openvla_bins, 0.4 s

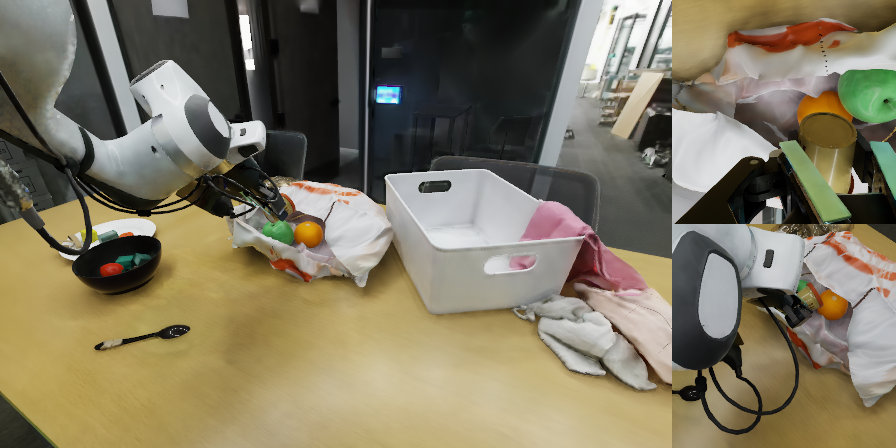R -130 -26 719, 40 54 74, -73 -31 62, 40. Camera 455, -3 -89 -46

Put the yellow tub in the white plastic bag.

150 154 149 130 127 126 0
